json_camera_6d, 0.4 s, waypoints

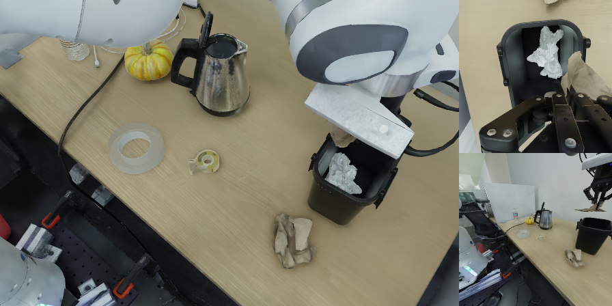R 220 -33 667, 8 45 89, -77 -53 34, 8. Camera 805, 0 -51 -86
{"arm": {"position": [0.220, -0.033, 0.667], "rotation": [-0.629, 0.715, -0.306, -0.773, -0.534, 0.341], "gripper": 0.008}}

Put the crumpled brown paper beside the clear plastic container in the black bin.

{"arm": {"position": [0.247, -0.022, 0.671], "rotation": [-0.637, 0.707, -0.307, -0.768, -0.546, 0.335], "gripper": 0.000}}
